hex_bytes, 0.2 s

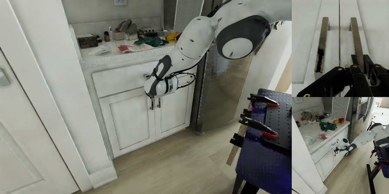R 15 520 879, -21 87 45, -90 0 -43, 15. Camera 194, -3 51 86, 100 6 0

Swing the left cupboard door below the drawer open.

801808805807804800FFB
